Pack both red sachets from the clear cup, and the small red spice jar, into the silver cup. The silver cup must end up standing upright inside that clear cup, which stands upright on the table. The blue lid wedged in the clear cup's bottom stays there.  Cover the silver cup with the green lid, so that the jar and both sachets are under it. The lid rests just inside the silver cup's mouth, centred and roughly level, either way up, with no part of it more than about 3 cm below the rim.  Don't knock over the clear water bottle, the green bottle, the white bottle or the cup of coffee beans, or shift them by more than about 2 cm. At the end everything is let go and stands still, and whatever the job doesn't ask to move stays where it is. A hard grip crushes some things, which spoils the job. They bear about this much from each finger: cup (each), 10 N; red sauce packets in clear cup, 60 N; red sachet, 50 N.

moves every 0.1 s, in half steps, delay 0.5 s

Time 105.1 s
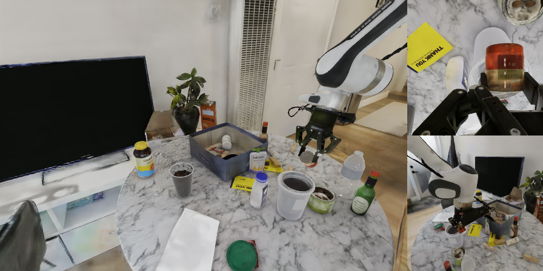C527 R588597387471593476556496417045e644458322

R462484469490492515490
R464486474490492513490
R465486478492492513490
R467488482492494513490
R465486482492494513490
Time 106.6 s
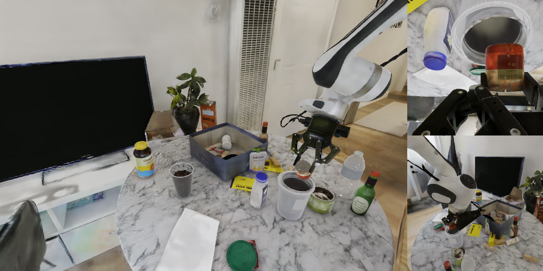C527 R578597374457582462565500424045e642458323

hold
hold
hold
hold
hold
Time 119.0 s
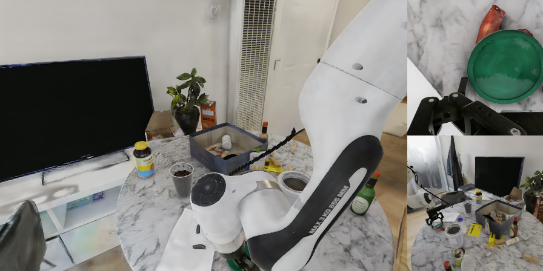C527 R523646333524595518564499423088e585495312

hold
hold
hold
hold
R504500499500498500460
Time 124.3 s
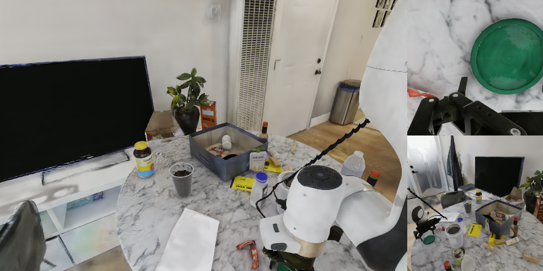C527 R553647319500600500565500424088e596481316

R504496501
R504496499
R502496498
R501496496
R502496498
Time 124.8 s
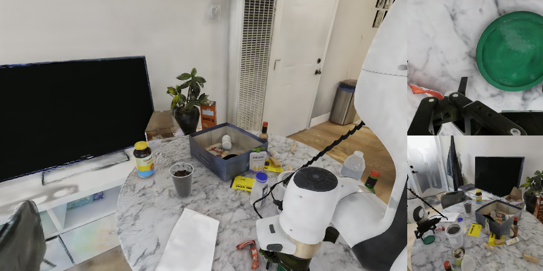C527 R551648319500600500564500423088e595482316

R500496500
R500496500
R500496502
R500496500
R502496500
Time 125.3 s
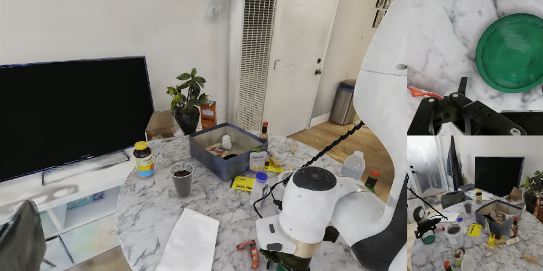C527 R552648319500600500564500423088e596482317

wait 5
R504474499
R502450500
R497438504502486498500
R489436511504472498500
R480446519505460495460
R475460523507454495460
R465474529507452495460
R455484530507452495470
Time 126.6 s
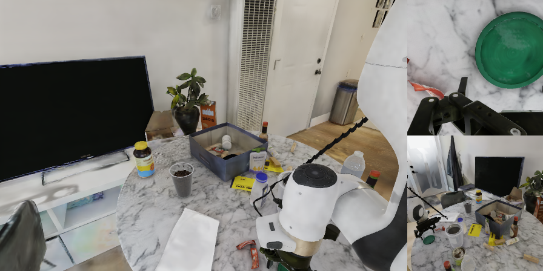C527 R551645319501600500565499424088e598480317

R450492531506452497479
R448498531506450497487
R460504521504464498500
R462508519504468498500
R462512515504468498500
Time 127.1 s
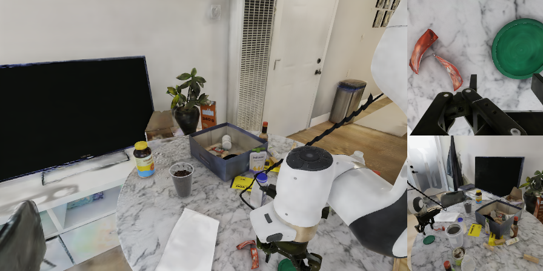C527 R548635323503600504581500442063e604474317

R462514515504468498500
R467518510502478498500
R469520510502480500500
R471520508502480500500
R471520510502480500500
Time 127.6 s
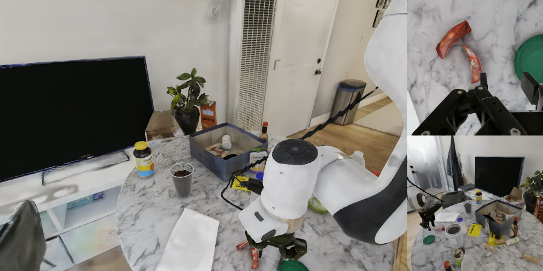C527 R542632328504599510593500464046e605474318

R469520512502480498500
R469520512502480498500
R471520510500484500500
R476520505500488500500
R482520502500492500500
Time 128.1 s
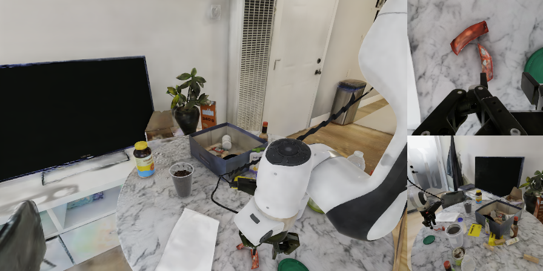C527 R539632330503599513597500477046e604475318

R486520500
R486520498
R486520498
R488518498
R490514497
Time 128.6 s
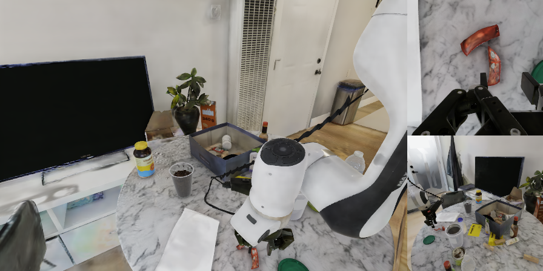C527 R536632332502599514599500485046e603476319

R492508497
R494502497
R498498496
R499496496
R499496496
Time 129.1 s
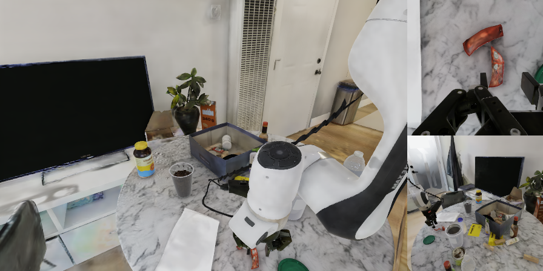C527 R535634332503599514599499487046e602477319

R500496498
R502496500
R504496501
R504496501
R504496501
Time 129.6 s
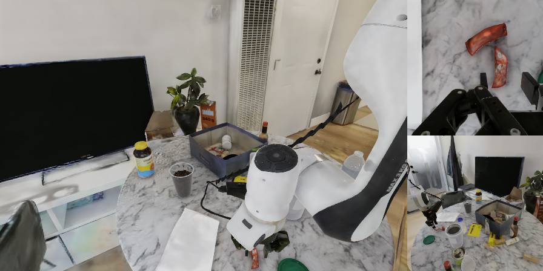C527 R534635332503599514599499488046e600478319

R504496501
R507508505500506500500
R509520509500512500500
R509532509500510500500
R507540505498510500500
R502544500498506500500
R498540498
R496534499
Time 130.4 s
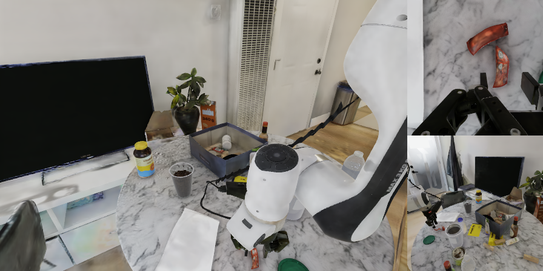C527 R534635332502599514599500487046e600478319

R492532501
R488530502
R488532504
R488526502
R488526502
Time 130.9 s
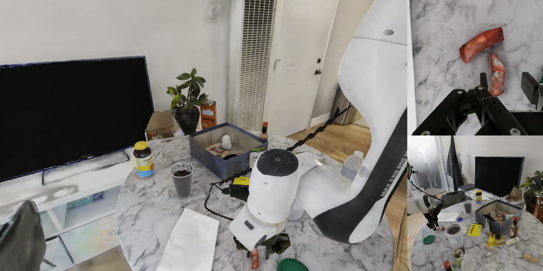C527 R536639333502599513599500485046e598480320

R488524502
R488520502
R488516502
R488514502502504500460
R488514500502504500460
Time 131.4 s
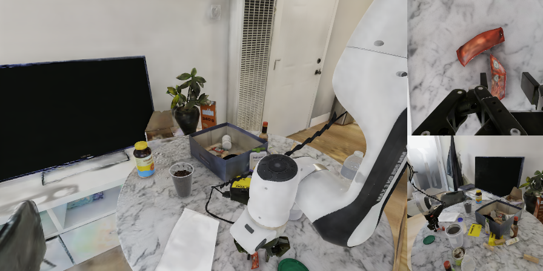C527 R537642334502599513599500485046e596482320

R492512499502504500460
R496510501502502500466
R498506502500502500475
R500502502500500500483
R502500502500500500488
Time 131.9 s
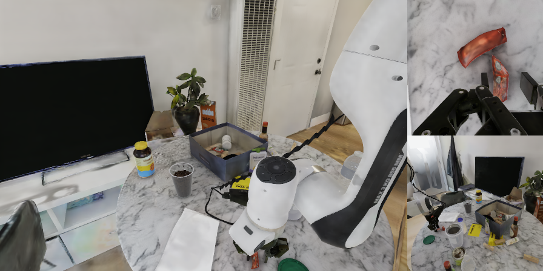C527 R536644334502599513599500484039e595484320

R502500500500500500488
R502500500500500500488
hold
hold
hold
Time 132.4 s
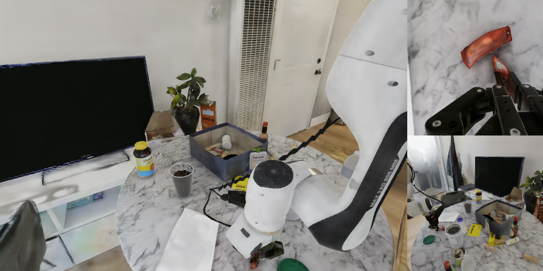C527 R535645334502599514599500483013e595484320

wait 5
R502480500
R502460500
R518420514500508498490
R534382528500518498490
R556354541498526498490
R573342547498528498490
R567378532498518496490
R577386532498516496490
R583392534496518497490
R595392548496522497490
R605388563496522497490
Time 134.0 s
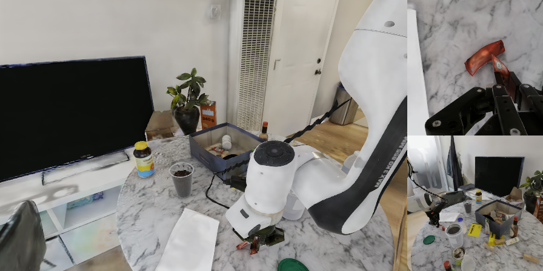C527 R536633339502599514596502474013e602478321

R603402563496520497490
R600420558496518497490
R593436550496516499490
R568456528496510499490
R568466528496508499490
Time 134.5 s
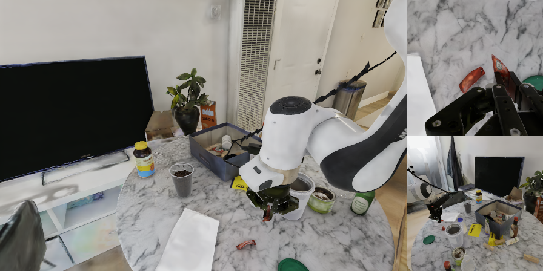C527 R547615349505599514591502459012e619465319

R571472533496510499490
R576476541496512499490
R565476534496508499490
R556482529496508499490
R549486522496506499490
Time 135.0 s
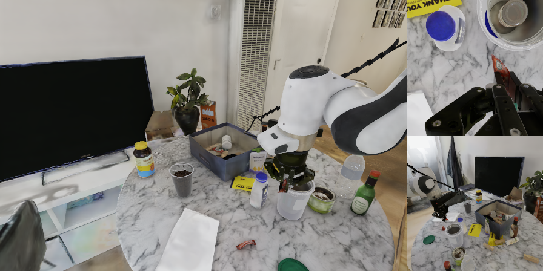C527 R561604362507599514585502447012e632459317

R545490518496504499490
R541492517496504499490
R534492514
R530490510
R525490509496500501490
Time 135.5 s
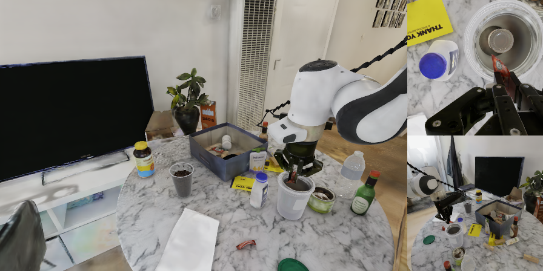C527 R570603370508599513580501440012e637458317

R525492509
R523492509
R523492509496500502490
R517492504
R512490500
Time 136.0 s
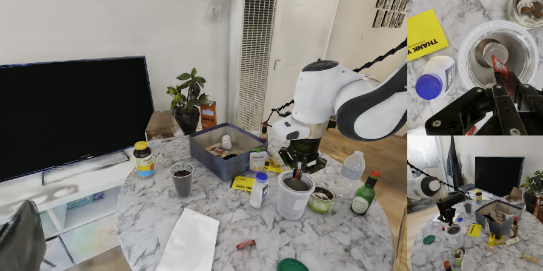C527 R576604374510599512577500436012e638458317

R508490497
R505490495
R505490495
R505490495
R505490495
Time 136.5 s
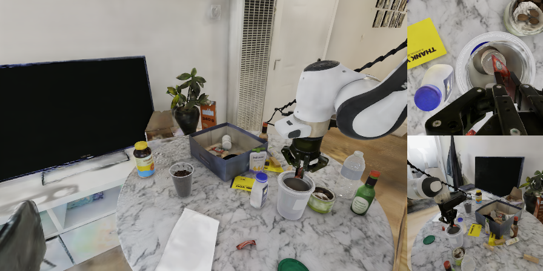C527 R578604376510599512576500435012e638458318

R503490496
R501492496
R499496496
hold
hold
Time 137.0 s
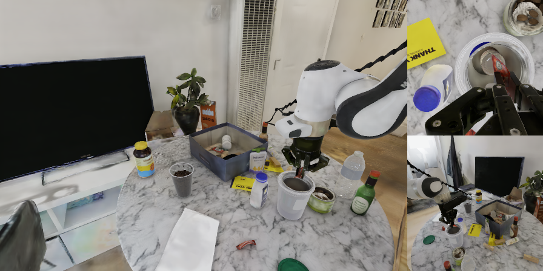C527 R579604376510599511576500435012e638458318

hold
hold
hold
hold
hold
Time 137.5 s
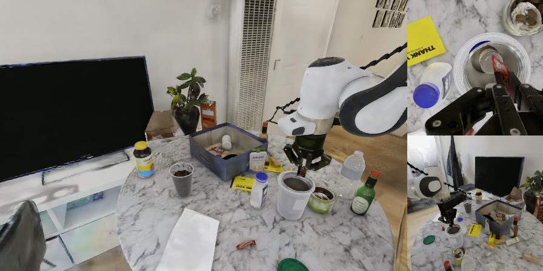C527 R580603376509599511577500436012e640458317

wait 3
R498518500
R498534498
R500540498
R500540500
R500542502
R501544504
R501542504
R501540506
R501530506
R499524508
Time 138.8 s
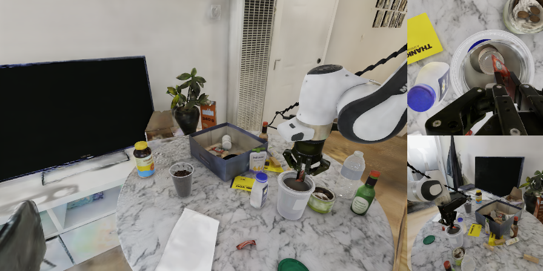C527 R579608375508599509577500436012e637459319

R499520508
R497520510
R497522510
R498520512
R498518512
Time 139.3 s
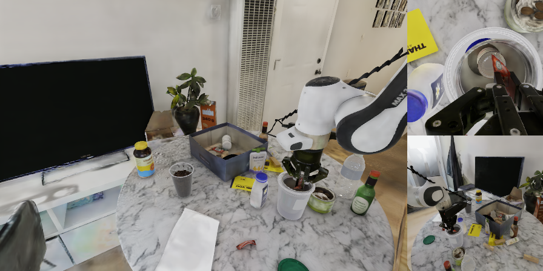C527 R580615374508599509577499437012e632461323

R498512512
R498508514
R500504514504502498514
R500502514506502497512
R500502512506502497512
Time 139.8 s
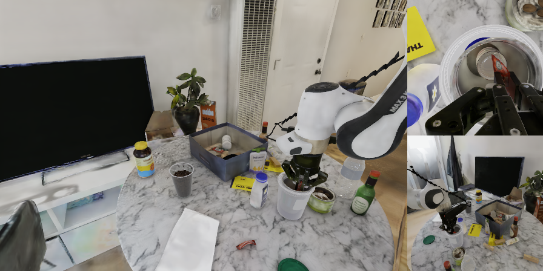C527 R580618374508599509577499437012e630462325

R500502512
R499502508
R497502504
R496502501
R496502499
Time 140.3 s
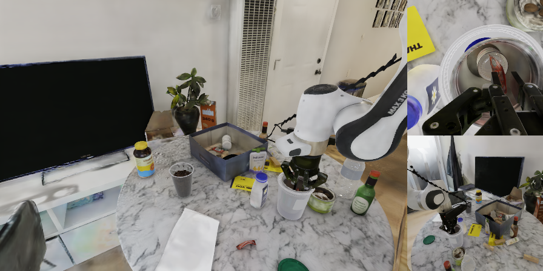C527 R580618374508599509577499436022e629462326

hold
hold
hold
hold
hold
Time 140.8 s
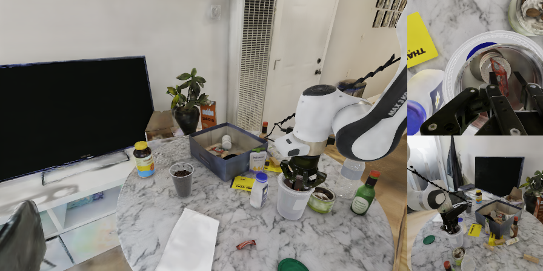C527 R579619376509599511577500436024e629463326

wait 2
R502466500
R502436500
R504406498
R505384493
R480400472496504501500
R458424453496508501500
R446452442494512501500
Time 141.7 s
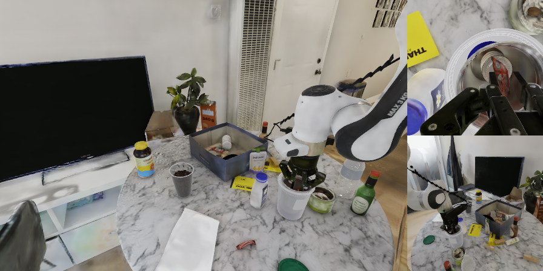C527 R579618376509599511577500436024e629463325

R433478436494516501522
R429496437496520499522
R428506443496520499520
R424518443496520497512
R422528445494522497500
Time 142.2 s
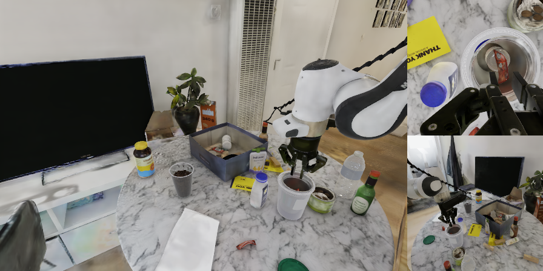C527 R574602374509599512574502433024e637458318

R425532447494522497500
R425538447494522497500
R425544447494522497500
R427546449494522497500
R429552451494522497500
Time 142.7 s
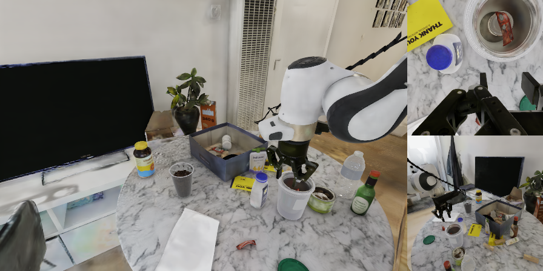C527 R562601365509599512567503426047e634459316

R429558453494522497500
R434560456494522497500
R438570458496522497500
R440574459496522499500
R445574463496520499500
